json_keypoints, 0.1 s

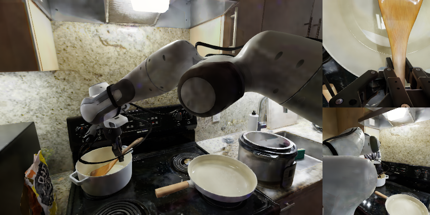R 687 304 178, -6 -17 -98, 96 -27 -1, 20. Camera 5 430 584, 86 -44 -25, -46 -89 -3
{"arm": {"points": [693.9, 324.2, 296.5, 667.5, 309.5, 178.7, 706.2, 298.6, 178.2]}}

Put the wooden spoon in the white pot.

{"arm": {"points": [702.5, 326.6, 279.5, 687.1, 310.8, 161.1, 706.2, 304.9, 161.1]}}
